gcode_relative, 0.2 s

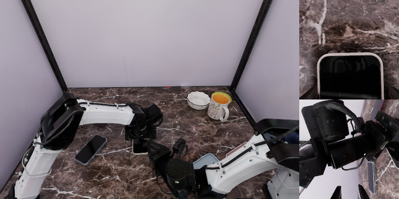R 170 -4 159, 87 48 -11, -6 -12 -99, 24. L 325 41 15, 41 3 -91, 5 -100 -1, 92. Camera -174 -5 666, 77 0 -64, -1 -100 -1

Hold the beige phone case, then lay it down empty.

T1 G91 G1 X0.0 Y0.0 Z0.0 A0.0 B0.0 C0.0 S22.6
T2 G91 G1 X0.1 Y-0.2 Z1.9 A0.1 B-0.2 C0.1 S93.8
